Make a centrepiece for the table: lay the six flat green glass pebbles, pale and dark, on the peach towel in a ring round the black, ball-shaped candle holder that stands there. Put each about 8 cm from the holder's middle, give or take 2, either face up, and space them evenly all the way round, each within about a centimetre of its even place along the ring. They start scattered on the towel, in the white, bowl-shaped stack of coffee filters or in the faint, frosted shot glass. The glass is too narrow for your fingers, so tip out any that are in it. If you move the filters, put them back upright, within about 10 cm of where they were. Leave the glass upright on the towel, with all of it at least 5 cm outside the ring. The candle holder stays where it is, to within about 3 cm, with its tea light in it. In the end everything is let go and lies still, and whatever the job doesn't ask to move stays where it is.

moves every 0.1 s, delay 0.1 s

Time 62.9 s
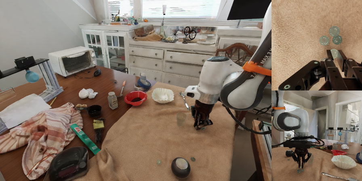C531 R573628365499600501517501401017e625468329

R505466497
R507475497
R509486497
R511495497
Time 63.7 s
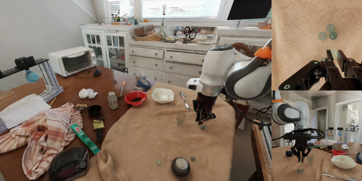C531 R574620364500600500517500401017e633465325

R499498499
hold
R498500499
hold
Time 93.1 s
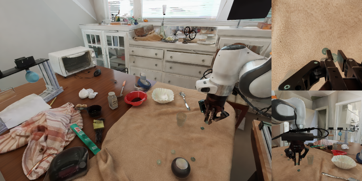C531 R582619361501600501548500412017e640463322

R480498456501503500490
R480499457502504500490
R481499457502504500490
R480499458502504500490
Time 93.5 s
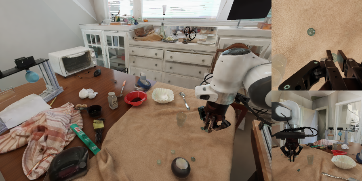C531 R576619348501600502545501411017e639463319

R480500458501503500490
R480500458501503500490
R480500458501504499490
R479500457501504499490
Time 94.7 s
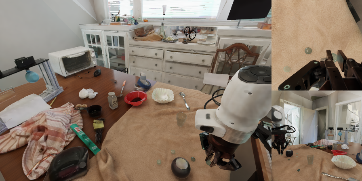C531 R561618313501600507536506407017e632464312

R484520475499502498490
R485518479
R487519483
R488520487
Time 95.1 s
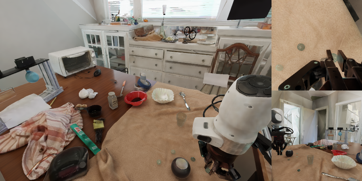C531 R559622309503600507534506406017e627465312

R489520488
R489520489
R489517489
R490517491
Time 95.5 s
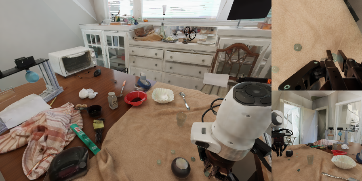C531 R559625308504600508534506406017e623467313

R490517492
R490516493
R490515493
R490514493
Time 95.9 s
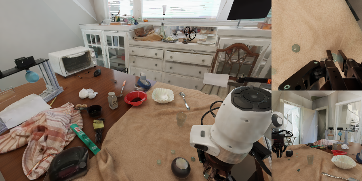C531 R559627308505600508534506406017e620468313

R490512492
R491511492
R491509492
R491509493
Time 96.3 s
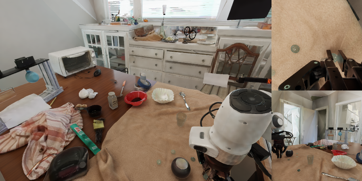C531 R559628308505600508534506406017e619468314

R491508493
R491508493
R493508494499500501514
R495506496499500500510
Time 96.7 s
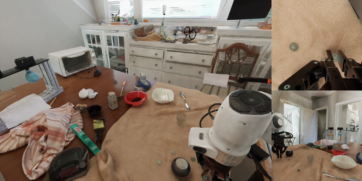C531 R557629307503600507534505406017e617469314

R497504498500500500510
R498501499
hold
R501498500
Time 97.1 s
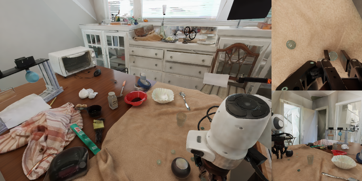C531 R556631306504600506534505406027e615470314

R501498501
R502498501
R502498501
R502498501
R502498500
R502498500
R502498500
R502498501
R502498501
R502498501
R502499501
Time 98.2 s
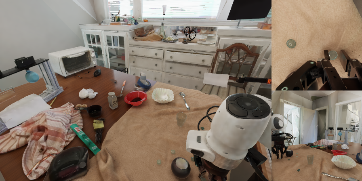C531 R556630306503600506534505406027e615470314

R502499501
hold
hold
hold
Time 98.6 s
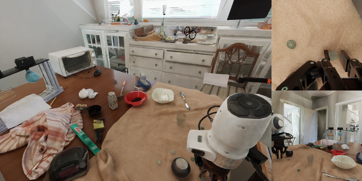C531 R556630306503600507534505406027e617469314

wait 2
R501491502
R502482504
R506473514
R511468522499500499500
R516471531498500500500
R520477536
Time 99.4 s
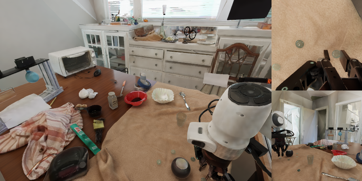C531 R557623311502600507533505406027e624467314

R522485539
R523491541498499499500
R522495542
R521497542497499500500
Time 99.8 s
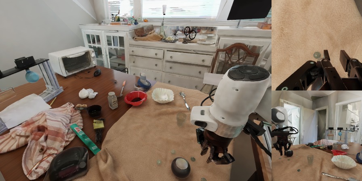C531 R563620323502600506533505406027e632464315

R520498541497499500500
R518498541497499501500
R517498541497499501500
R516499541497499502500
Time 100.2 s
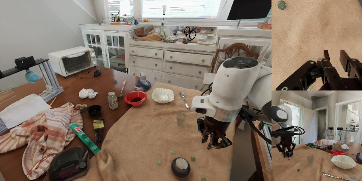C531 R569619336503600504534503406027e636463317

R515499542497500502500
R515499542498500502500
R515501543498500502505
R515502543498499503505
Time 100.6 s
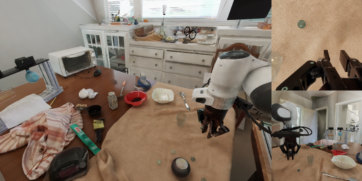C531 R575619348503600502533501406028e638463319

R514506542498499503500
R511509539498499503500
R507510530
R504517523
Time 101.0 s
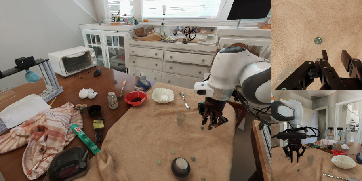C531 R580620359502600501533500406032e638464322

R500520519
R498522517
R497520515
R496519514
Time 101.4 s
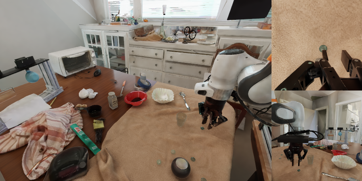C531 R582624361501600500533500406032e635465324

R495517513
R494516512
R494514511
R494513510
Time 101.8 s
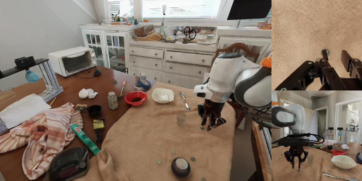C531 R582627362501600500533500406032e631466326

R494513509
R494513509
R493512509
R493510508
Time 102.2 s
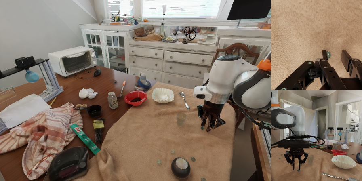C531 R583629362501600500533500406032e629467328

R493508508
R493507508
R493506508
R493506508
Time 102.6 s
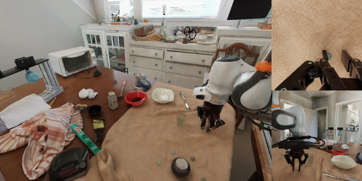C531 R582629362501600500533500406032e627467328

R494506507
R496505504
R498503502
hold
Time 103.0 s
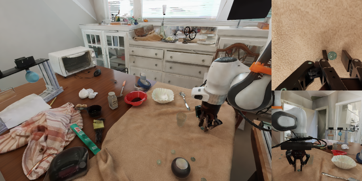C531 R581631364501600500534500406032e625468330

hold
hold
hold
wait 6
R501499499500500500468
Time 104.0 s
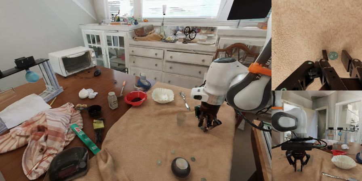C531 R581631364501600500534500406032e625468330

R501499499500500500468
R501499499500500500471
R501499499500500500481
R501499499500500500484
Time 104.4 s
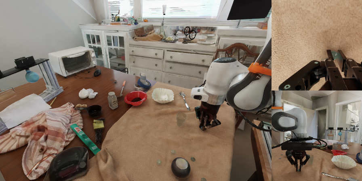C531 R581631364500600500534500406016e625468330

R501499499500500500484
R501499499500500500484
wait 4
R500492500
R500484500
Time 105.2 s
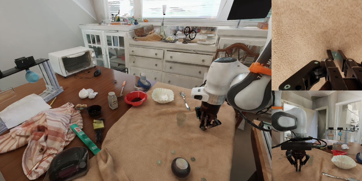C531 R581630364500600500534500406016e626468329

R501472500
R502462499
R503468498
R503478497
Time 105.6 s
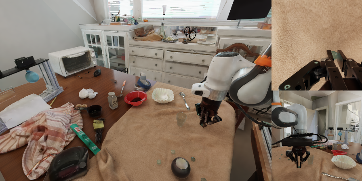C531 R580623365499600501534501406016e632466326

R504489496
R505497497
R504500498
R503501499
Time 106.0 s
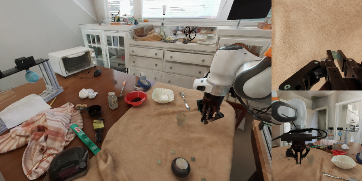C531 R580620364499600501534501406016e637464323

hold
hold
hold
R498499502
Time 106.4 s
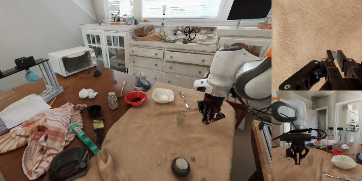C531 R581620363500600500534500406016e637464324

R498499502
R498499502
R499499502
hold
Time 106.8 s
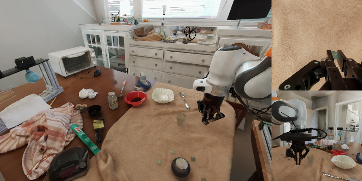C531 R581620364500600500534500406016e638464323

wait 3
R494497494
R488493487
R479491478
R472489471
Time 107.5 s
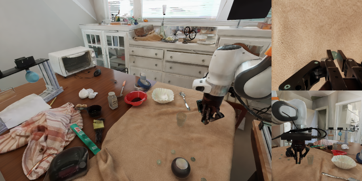C531 R579619362501600500534500406016e638464323

R468490466
R467491465
R467493464
R467494465
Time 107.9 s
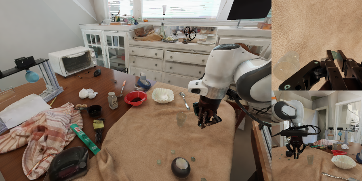C531 R569616353501600501535501406016e637463320

R466495464
R466496464
R465497463
R465499463
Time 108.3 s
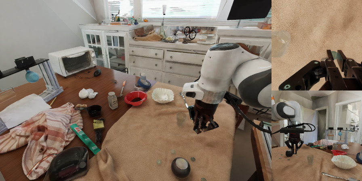C531 R560613343500600502535502406016e636463318

R465501462498502499490
R465502462497502499490
R464502461497502499490
R464503461497502499490
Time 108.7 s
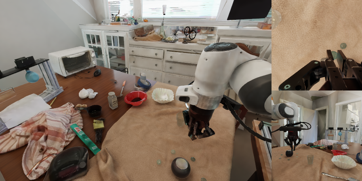C531 R551610334500600503535503406016e633464316

R464503461497502499490
R464503460497501499490
R464503460497501499490
R464503459497501499490
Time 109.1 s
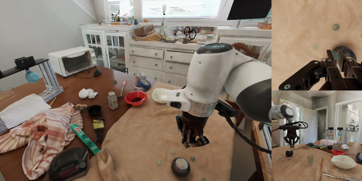C531 R541608325499600503535503406016e628465315

R464505459497501499490
R464506459497501499490
R464513460497501498490
R465518460498501498490
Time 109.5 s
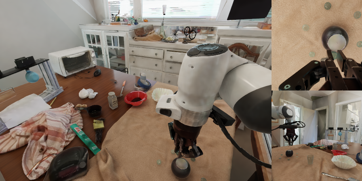C531 R531607315499600502535502406016e622467314

R468530464498501498490
R472540469
R480536478
R484539484
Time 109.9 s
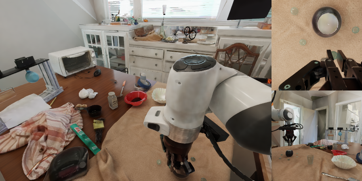C531 R525613307501600502534501406016e614471313

R487538488
R488537489
R490530489
R491528490
